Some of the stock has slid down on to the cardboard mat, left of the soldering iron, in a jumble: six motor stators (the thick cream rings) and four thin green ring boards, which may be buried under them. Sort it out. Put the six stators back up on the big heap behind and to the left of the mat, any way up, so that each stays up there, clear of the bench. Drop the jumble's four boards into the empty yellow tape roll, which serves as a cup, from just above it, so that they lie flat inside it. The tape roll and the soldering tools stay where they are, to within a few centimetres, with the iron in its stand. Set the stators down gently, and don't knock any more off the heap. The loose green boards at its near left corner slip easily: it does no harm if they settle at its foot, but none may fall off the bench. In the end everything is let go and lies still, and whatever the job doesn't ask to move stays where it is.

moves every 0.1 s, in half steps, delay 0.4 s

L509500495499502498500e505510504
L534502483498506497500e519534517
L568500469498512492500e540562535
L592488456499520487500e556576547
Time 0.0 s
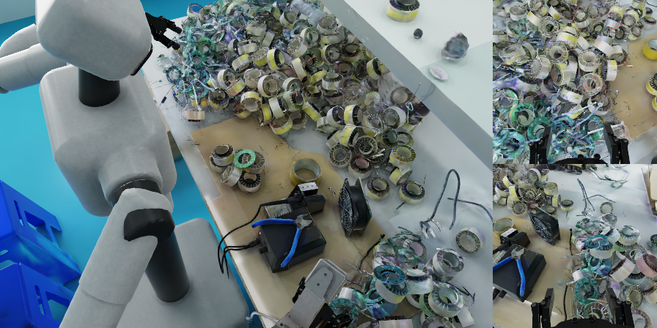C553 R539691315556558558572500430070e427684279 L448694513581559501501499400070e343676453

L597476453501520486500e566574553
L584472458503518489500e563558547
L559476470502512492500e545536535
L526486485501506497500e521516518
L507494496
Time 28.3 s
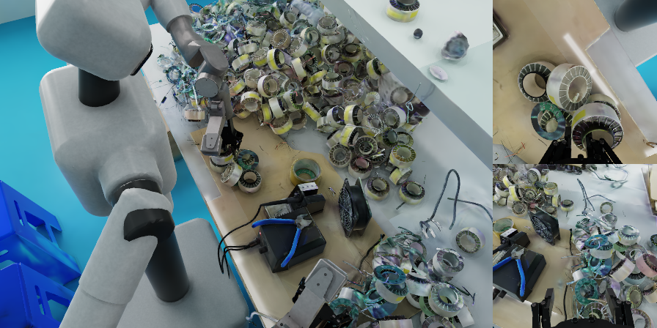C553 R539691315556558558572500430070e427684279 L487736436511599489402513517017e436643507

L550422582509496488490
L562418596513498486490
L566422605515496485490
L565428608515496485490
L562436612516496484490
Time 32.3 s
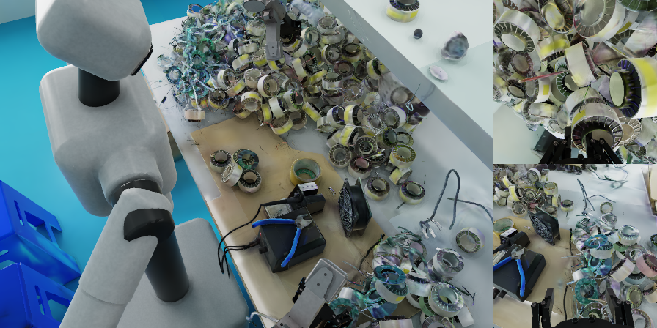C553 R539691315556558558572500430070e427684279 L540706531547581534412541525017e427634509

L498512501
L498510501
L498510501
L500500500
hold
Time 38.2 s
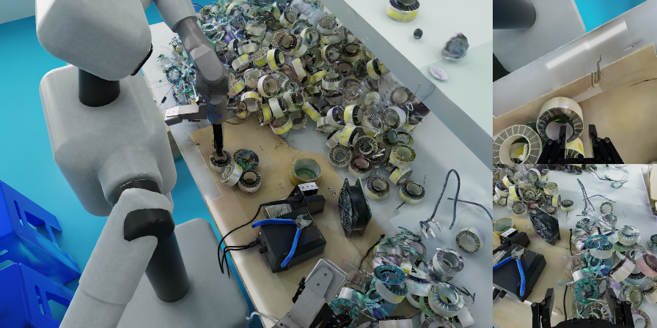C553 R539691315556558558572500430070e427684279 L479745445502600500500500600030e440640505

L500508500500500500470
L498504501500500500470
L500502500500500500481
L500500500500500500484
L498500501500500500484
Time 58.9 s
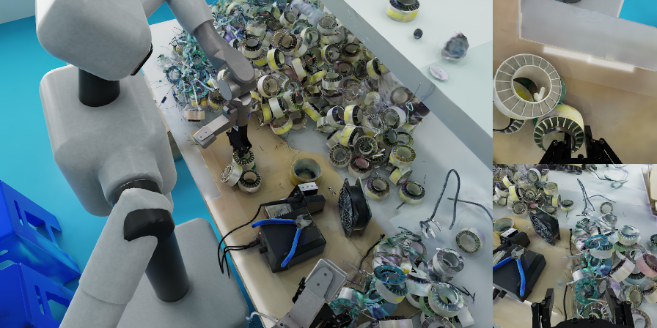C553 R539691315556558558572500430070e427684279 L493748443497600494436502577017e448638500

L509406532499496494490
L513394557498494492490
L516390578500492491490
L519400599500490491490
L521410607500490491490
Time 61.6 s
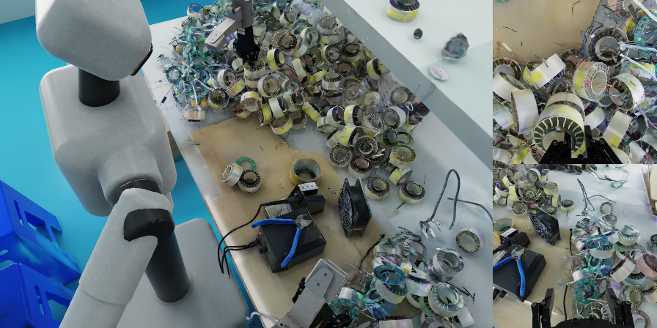C553 R539691315556558558572500430070e427684279 L501714506510599493424512564017e416630510

L499508498
L499508498
L499508498
L500500500
hold
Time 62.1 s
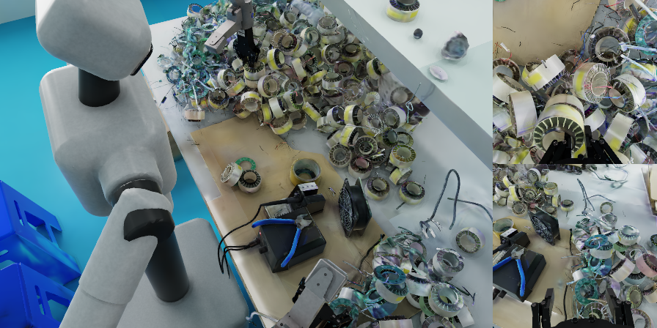C553 R539691315556558558572500430070e427684279 L501715506510599493424512564017e416630511

hold
hold
L500500500500500500515
L500500500500500500515
L500500500500500500512
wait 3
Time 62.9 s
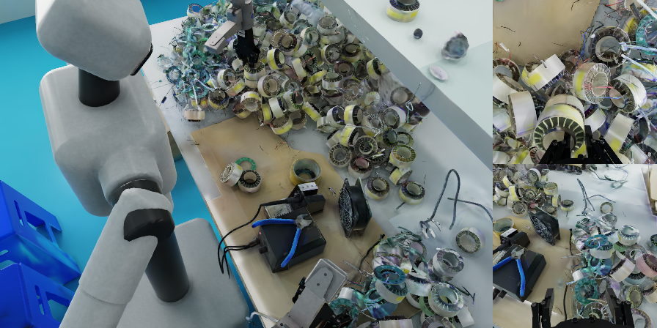C553 R539691315556558558572500430070e427684279 L501716506510599493424512564023e416630511

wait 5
L498482501
L497464502
L497452499501504497500
L496448493503506496500
L492462456504516495500
L485476424505526493500
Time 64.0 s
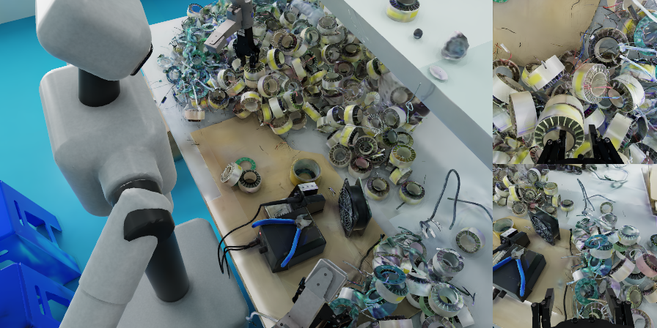C553 R539691315556558558572500430070e427684279 L501714506509599493424512564030e415630510

L478500391507542492500
L476516374509552488500
L472532364511560487505
L471540365511566487505
L469548366512568489500
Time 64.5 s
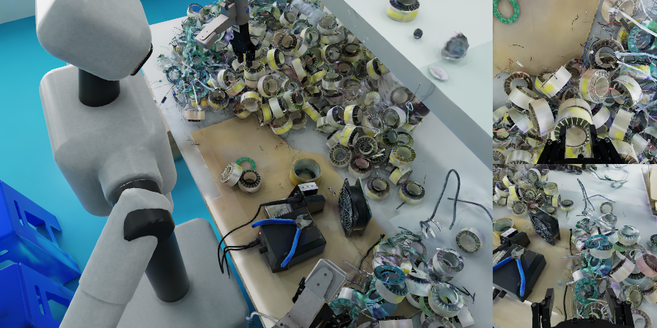C553 R539691315556558558572500430070e427684279 L498706496512599495434511575030e412628510

L469550366512568489500
L469556366512568489500
L470560368513566490500e579536495
L470560377510556492500e588544490
L472558385506546494500
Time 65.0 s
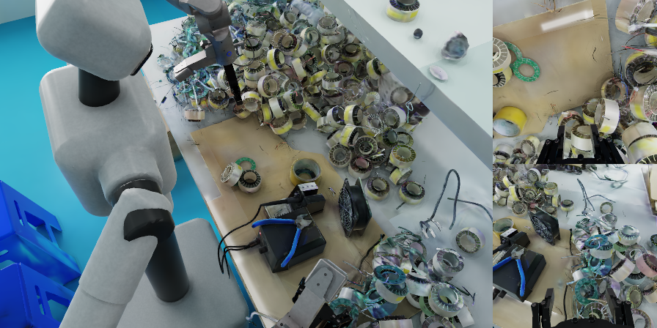C553 R539691315556558558572500430070e427684279 L493715465522598498484506599034e414630510

L475552411503532498500
L481544433503524498500
L489540460502514499500
L493536474500510500500e526536490
L497522490e510526497
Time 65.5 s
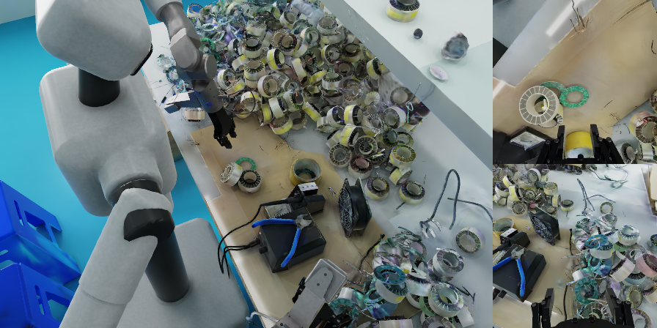C553 R539691315556558558572500430070e427684279 L488729437530595496532494595034e433636508

L497508495
hold
hold
hold
hold
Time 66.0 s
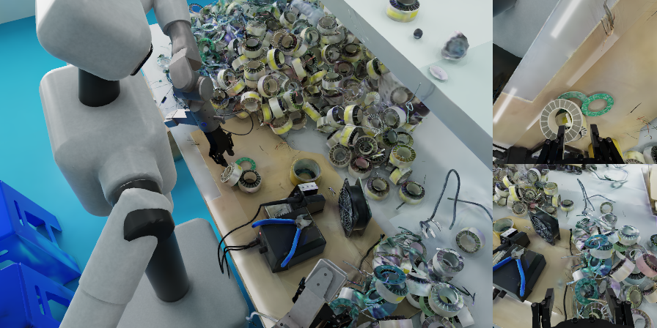C553 R539691315556558558572500430070e427684279 L486737429530595494541493591034e442642505

L506506499
L510512497501498502500
L505510497
L505512497
L506516499
L503520498
L502518499
L503518501
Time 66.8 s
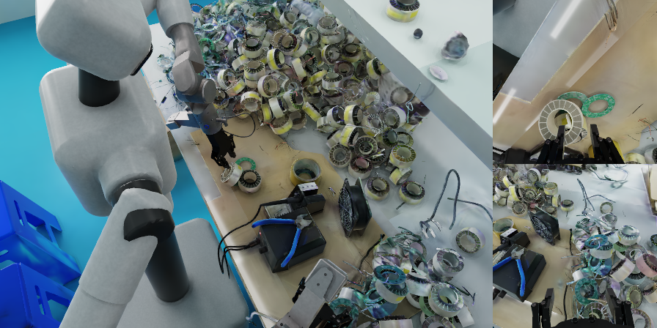C553 R539691315556558558572500430070e427684279 L488738429530595494541493591034e444643504

L503520501
L502522499
L502518499
L500510500501500502465
L498504501500500500465e497510502
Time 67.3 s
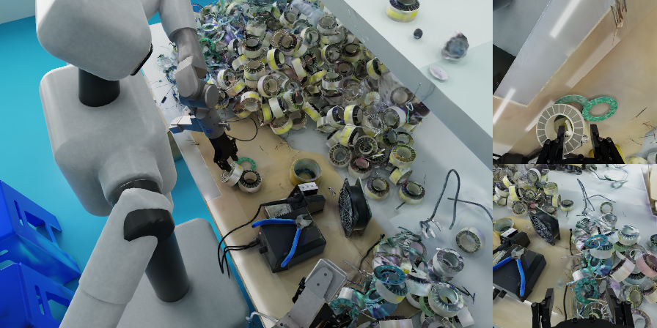C553 R539691315556558558572500430070e427684279 L489742428530595494541493591034e445645503

L497500499500500500478e493510504
L497500499498500501481
L497500499498500501481
L501500502500500500481
hold
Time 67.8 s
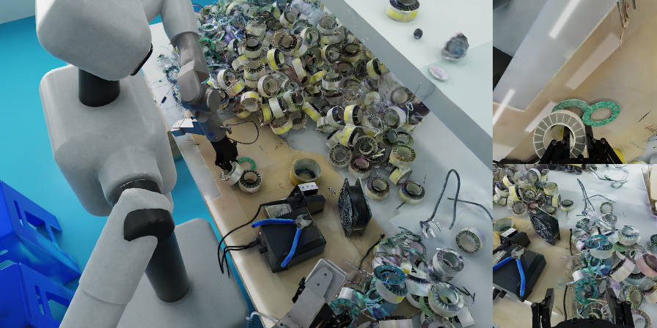C553 R539691315556558558572500430070e427684279 L490745428530595495541492591020e446647502

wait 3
L497482499
L494464501
L497448506497494499490
L501444513494486501490
L507434537488472502490
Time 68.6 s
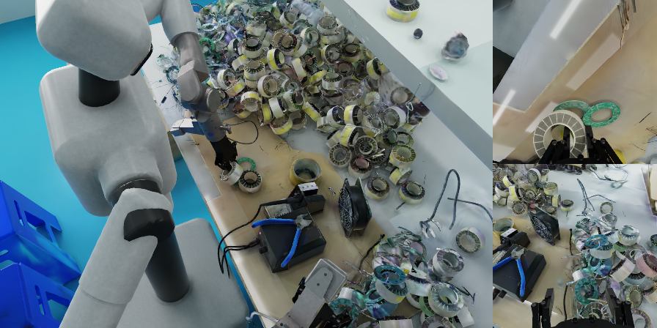C553 R539691315556558558572500430070e427684279 L489745428529596494541493591020e445648503

L510426559483460503490e405484539
L515424581480444504490e382492538
L516424590473436506490
L520430594473432506490
L520438594473430506490
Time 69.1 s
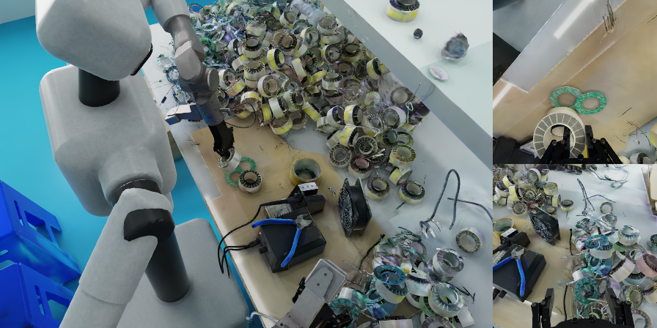C553 R539691315556558558572500430070e427684279 L488732434527596492527500596020e435642507

L518444590474430507490
L518448590474430507490
L519452588474430507490
L516454587474430507490
L516456587474430507490
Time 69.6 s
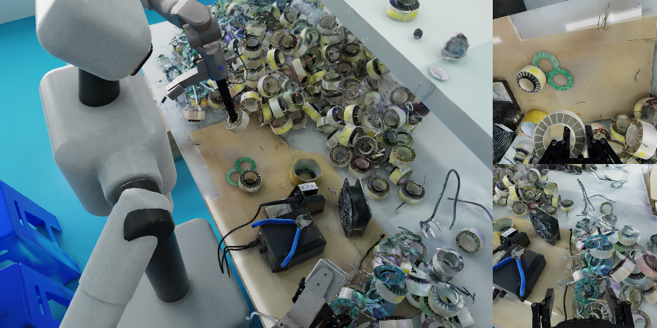C553 R539691315556558558572500430070e427684279 L490716454525596484470523592019e409641513

L516458587472430507490
L516460590472432507490
L515462592474432507490
L516464594474430510490
L515464597473430508490
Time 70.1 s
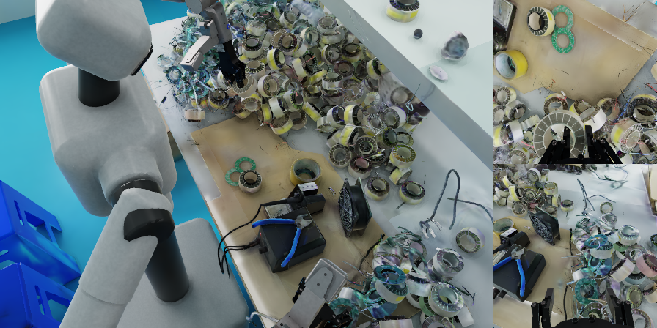C553 R539691315556558558572500430070e427684279 L493705475528593478421536549019e396642512

L516468608474432507490
L517472612473432508490
L518488607476442506490
L516500599481452506490
L510520572487464505490e518510504
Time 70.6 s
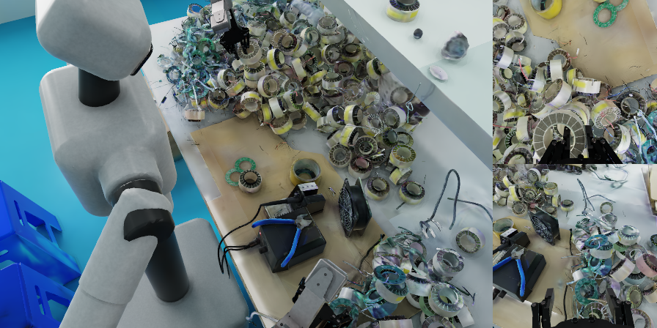C553 R539691315556558558572500430070e427684279 L497696498535590475407532484019e391643511

L506534547491474505490e511514503
L504538519492486502490
L504534507494490501490
L503520501
L499510498
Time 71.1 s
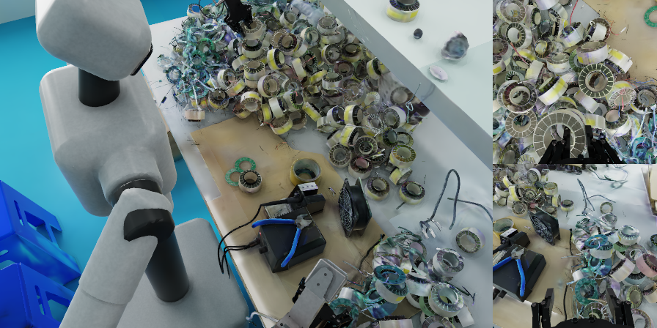C553 R539691315556558558572500430070e427684279 L500696521541588476422521441019e394643511

hold
hold
L501504497
L500506496
L500506496
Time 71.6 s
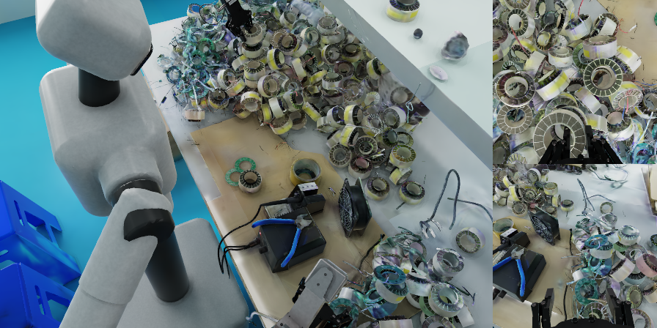C553 R539691315556558558572500430070e427684279 L500701523542587476426518436019e394645512

L501506497
L500506500
L499508498
L499508498
L499508498
L500508500
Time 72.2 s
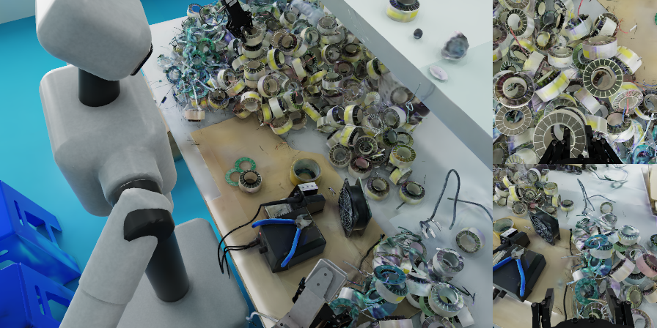C553 R539691315556558558572500430070e427684279 L500702523542587476426518436019e394645512

L500508500
L500510500
L497512499
L500500500
L500500500500500500490
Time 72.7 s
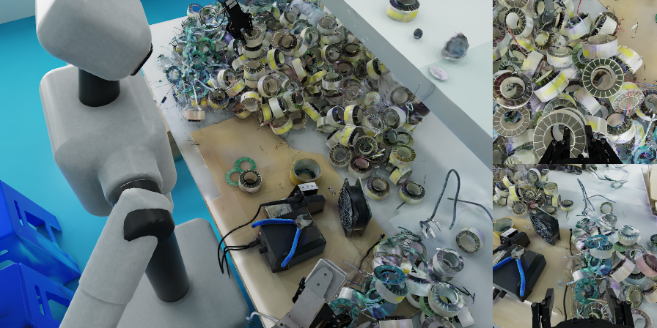C553 R539691315556558558572500430070e427684279 L501703523542587476426518436019e394645512

hold
hold
L499502498500500500516
L499502498500500500516
L500502500500500500514
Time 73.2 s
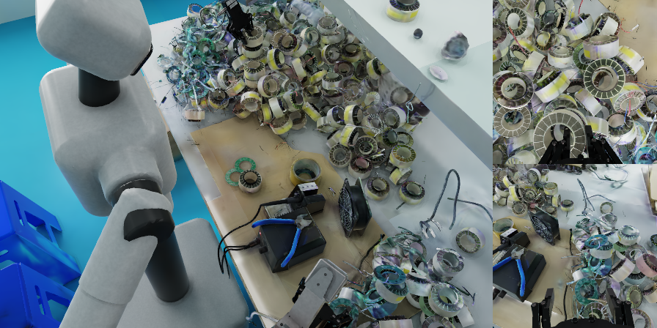C553 R539691315556558558572500430070e427684279 L501704523543587476426519436019e394645512

hold
hold
hold
hold
hold
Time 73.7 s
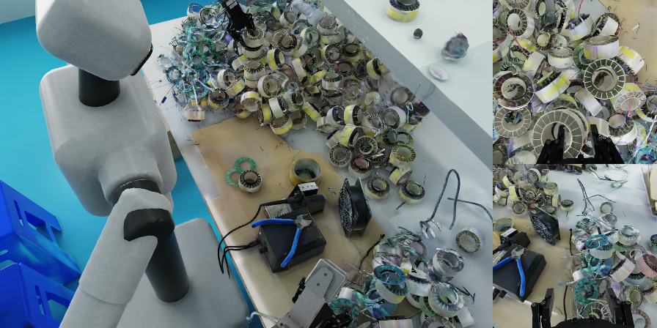C553 R539691315556558558572500430070e427684279 L501704523543587476426519436034e394645512

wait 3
L491484505
L484468509
L484454504502500499500
L485450494503502501500
L489466456504508503500
L494484423506510503500
L495508388509516509500
L495522372510520510500
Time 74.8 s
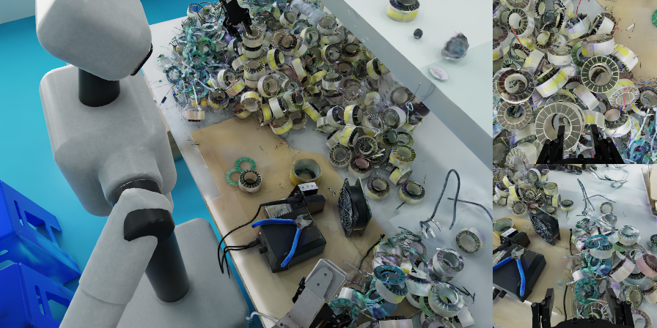C553 R539691315556558558572500430070e427684279 L498699523542588476425518436034e392645511

L497534364512526514500
L497542362516528516500
L497548364516530516500
L496550365515530519500
L497552367515530519500
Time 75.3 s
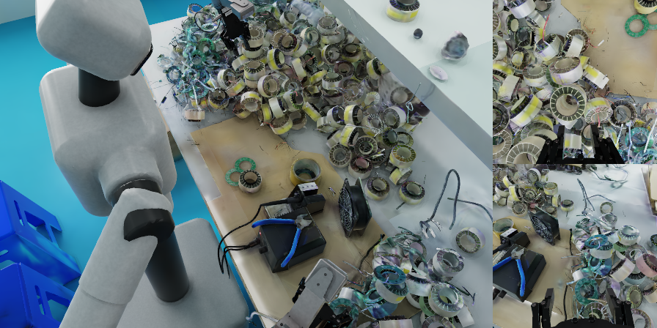C553 R539691315556558558572500430070e427684279 L496699501533592478418517446034e393644511

L498552366515532519500
L496556369515530519500
L497558371517530518500
L496560369514528517500
L497560371513526516500
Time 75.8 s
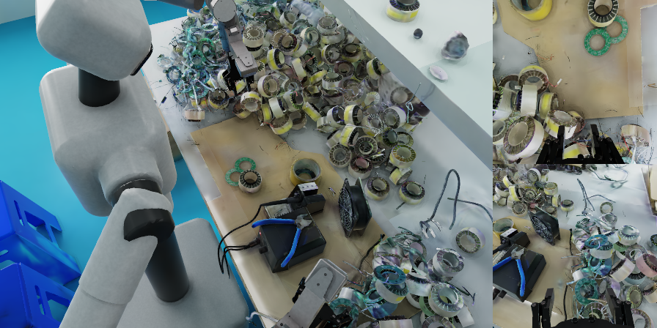C553 R539691315556558558572500430070e427684279 L496711469514598485406509468034e413641512

L499556384512522514500
L498554394510518513500
L500544418507512508500e583502426
L498538435506510506500e561496436
L503528464505506502500
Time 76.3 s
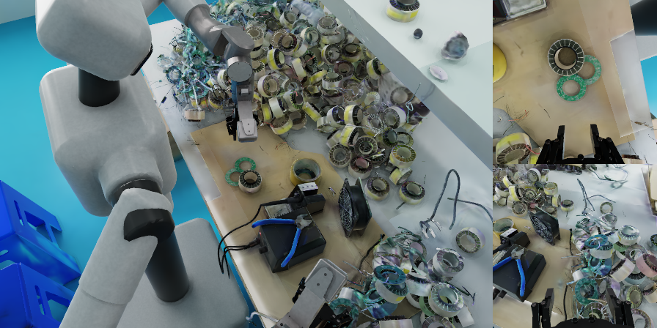C553 R539691315556558558572500430070e427684279 L496725437497600497400497491034e447641501

L502526474503504501500
L498518488
L500506496e507492492
Le504488495
L504498503
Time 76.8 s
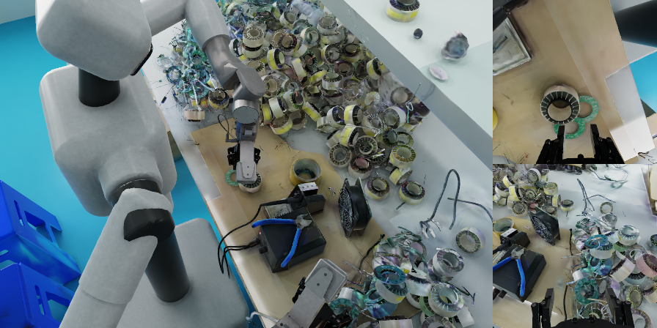C553 R539691315556558558572500430070e427684279 L496735420492600503400492500034e464644486

hold
hold
hold
hold
L500508500
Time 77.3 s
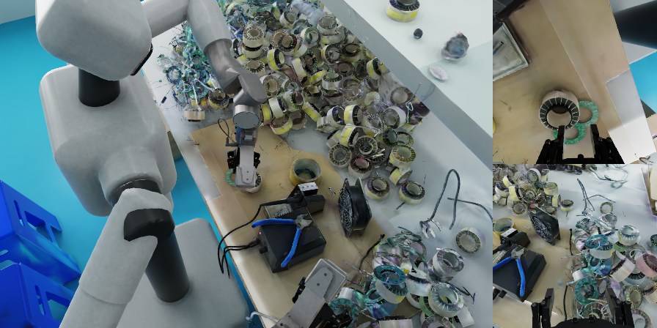C553 R539691315556558558572500430070e427684279 L496737419491600503400491500034e466644484

L502516499503500496500
L500522500502500495500
L497514499
L496514500e503496496
L499518503e503494494
L500520504
L499520503
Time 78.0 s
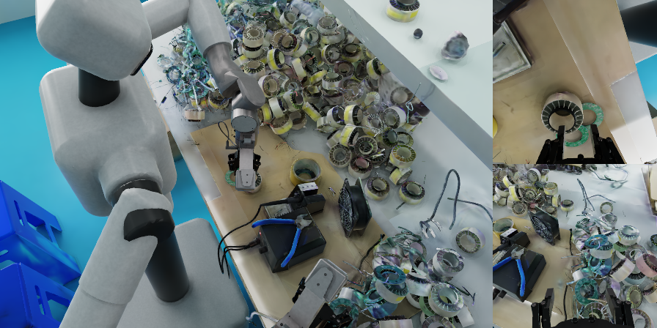C553 R539691315556558558572500430070e427684279 L496739419494600504400494500034e466645484

L498522501
L498516501
L498516501
L498520501e507496492
L498524501e506496490
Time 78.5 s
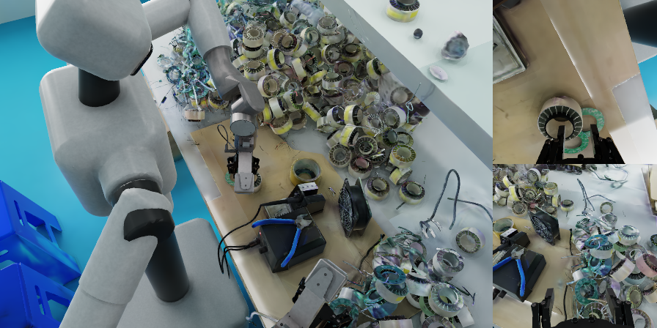C553 R539691315556558558572500430070e427684279 L496743419494600504400494500034e466646484

L503516505
L501508502502500499465
L498504501500500500465
L498502501500500500478
L498502501500500500484
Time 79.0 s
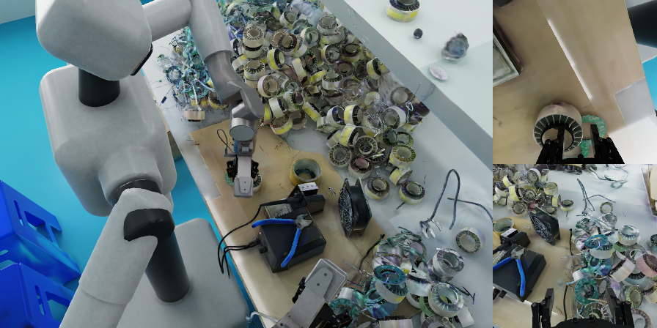C553 R539691315556558558572500430070e427684279 L495748419494600504400494500034e467647483

L498502501500500500484
L498502501500500500484
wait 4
L500484500
L499468498
L505450504
L509444509498504497490
L510434531498508497490
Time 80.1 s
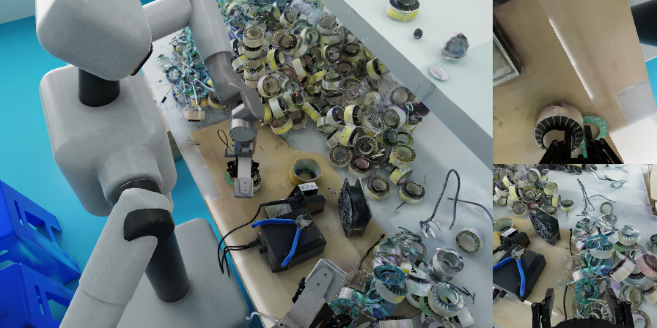C553 R539691315556558558572500430070e427684279 L495748420494600504400494500017e467646483

L510426547499510494490e461416529
L515418576500514491490e437406542
L514414595500520491490
L512416608499522489490
L511418611497524490490
